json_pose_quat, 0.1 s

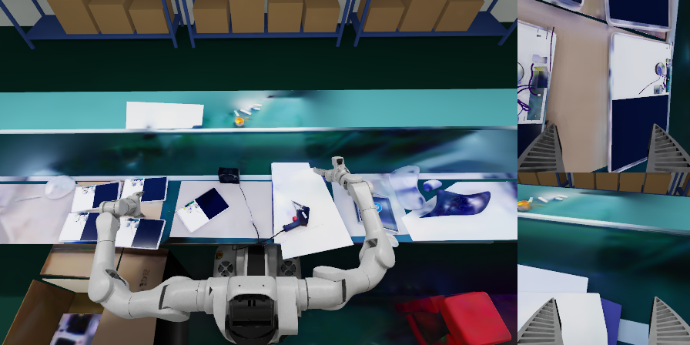R 716 -395 120, 75 15 -65, 20 -98 0, 119. L 544 600 52, 52 4 -85, 85 6 52, 119. Camera -165 -20 1360, 57 0 -82, -2 -100 -1
{"right": {"position": [0.716, -0.395, 0.120], "rotation": [0.040, -0.903, -0.091, -0.418], "gripper": 0.119}, "left": {"position": [0.544, 0.600, 0.052], "rotation": [0.185, 0.656, 0.704, 0.198], "gripper": 0.119}}

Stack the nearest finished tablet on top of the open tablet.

{"right": {"gripper": 0.120}, "left": {"position": [0.531, 0.600, 0.046], "rotation": [0.181, 0.657, 0.707, 0.192], "gripper": 0.120}}
